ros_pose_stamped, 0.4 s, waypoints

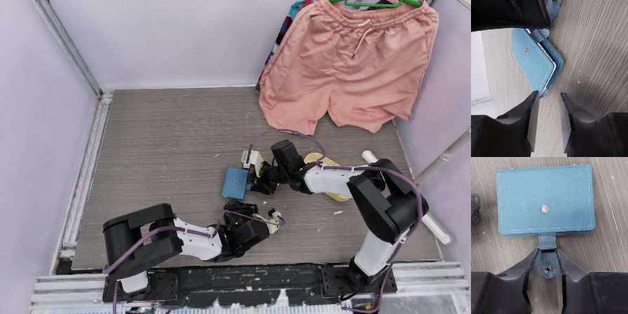R 298 -29 26, 20 74 -64, 96 -27 -1, 19. L 230 34 33, 83 -20 -52, -55 -19 -81, 24. Camera -94 29 904, 49 0 -87, -3 -100 -1
right_pose: {position: {x: 0.2977, y: -0.0292, z: 0.0262}, orientation: {x: -0.724, y: -0.545, z: -0.335, w: 0.258}}
right_gripper: {position: 0.0193}
left_pose: {position: {x: 0.2305, y: 0.0338, z: 0.0327}, orientation: {x: -0.642, y: 0.589, z: -0.430, w: 0.239}}
left_gripper: {position: 0.0237}

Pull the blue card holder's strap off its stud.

right_pose: {position: {x: 0.2963, y: -0.0263, z: 0.0183}, orientation: {x: -0.723, y: -0.552, z: -0.326, w: 0.258}}
right_gripper: {position: 0.0000}
left_pose: {position: {x: 0.2362, y: 0.0227, z: 0.0457}, orientation: {x: -0.529, y: 0.675, z: -0.404, w: 0.318}}
left_gripper: {position: 0.0250}
